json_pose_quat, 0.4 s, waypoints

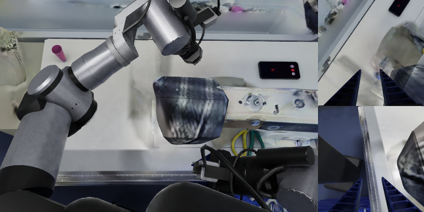R 207 -46 201, -17 64 -75, 97 23 -2, 43. L 544 72 224, 40 -29 -87, -58 -82 1, 41. Camera 134 54 927, 29 7 -95, 34 -94 3
{"right": {"position": [0.207, -0.046, 0.201], "rotation": [0.283, -0.584, -0.731, -0.210], "gripper": 0.043}, "left": {"position": [0.544, 0.072, 0.224], "rotation": [0.080, 0.922, -0.292, 0.241], "gripper": 0.041}}

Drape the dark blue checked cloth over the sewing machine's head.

{"right": {"position": [0.222, -0.120, 0.216], "rotation": [0.267, -0.619, -0.704, -0.223], "gripper": 0.070}, "left": {"position": [0.542, 0.147, 0.283], "rotation": [0.082, 0.921, -0.290, 0.246], "gripper": 0.070}}
